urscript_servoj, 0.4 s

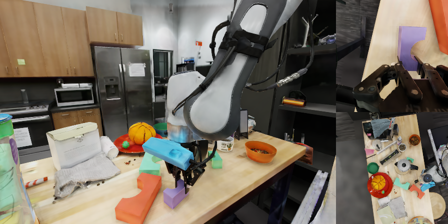R joints -7 -2 37 -159 4 159 107, 336 186 30, 0 1 -100, 99 15 0, 30. Camera 58 457 370, 76 -61 -25, -63 -78 -2
servoj([-0.1236, -0.0269, 0.6376, -2.7821, 0.0727, 2.7799, 1.8648])
rq_move(167)

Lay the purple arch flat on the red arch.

servoj([-0.0693, -0.0523, 0.6384, -2.5473, 0.0526, 2.5253, 1.5795])
rq_move(255)
